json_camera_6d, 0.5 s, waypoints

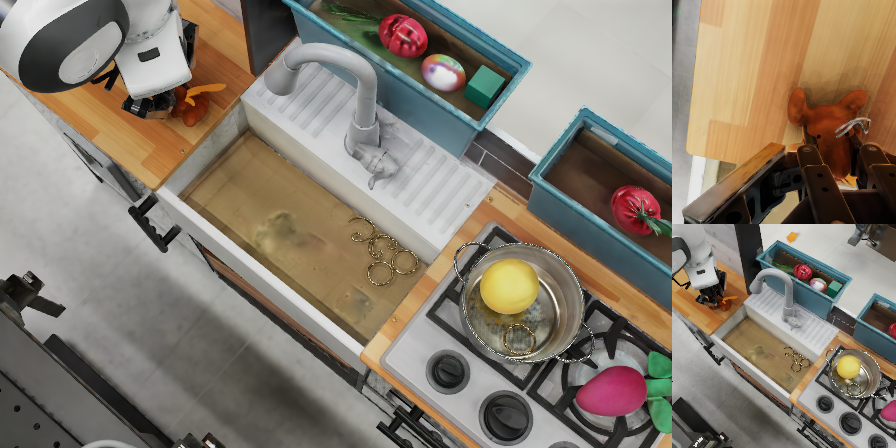R -201 -158 940, 1 30 96, 41 -87 27, 24. Camera 984, 0 -30 -95
{"arm": {"position": [-0.201, -0.158, 0.940], "rotation": [-0.912, -0.391, 0.127, 0.411, -0.872, 0.267], "gripper": 0.024}}

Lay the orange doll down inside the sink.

{"arm": {"position": [-0.124, -0.076, 0.903], "rotation": [-1.000, 0.019, -0.015, -0.022, -0.963, 0.269], "gripper": 0.000}}
